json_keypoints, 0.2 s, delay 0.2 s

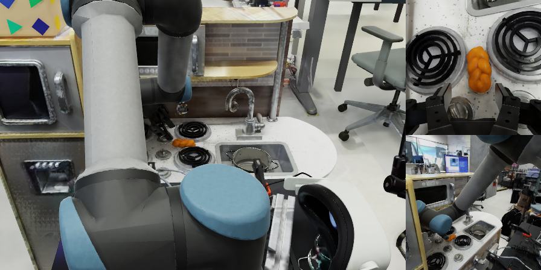R 693 114 63, 12 -51 -85, -98 8 -19, 52. Camera -354 47 726, 84 -4 -55, -3 -100 1
{"arm": {"points": [678.3, 175.6, 164.6, 728.4, 111.2, 69.6, 657.9, 116.6, 55.9]}}

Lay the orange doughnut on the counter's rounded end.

{"arm": {"points": [676.8, 144.4, 155.8, 724.7, 100.9, 48.5, 653.0, 93.9, 43.6]}}
